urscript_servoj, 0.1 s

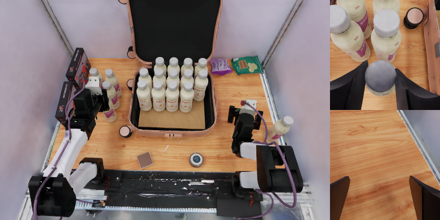R joints 4 77 13 49 23 -6, 339 -349 92, 92 -32 -24, -27 -94 20, 87. L joints 2 50 32 -5 -1 1, 314 323 178, 91 5 -41, 5 -100 -1, 39. Camera -189 -25 961, 51 6 -86, 10 -100 -2
servoj([0.0749, 1.3446, 0.2231, 0.8636, 0.3962, -0.1105]) # right
rq_move(0) # right
servoj([0.0436, 0.8746, 0.5610, -0.0926, -0.0097, 0.0125]) # left
rq_move(140) # left

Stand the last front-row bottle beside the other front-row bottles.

servoj([0.0439, 0.8812, 0.5696, -0.1016, -0.0094, 0.0058]) # left
rq_move(185) # left
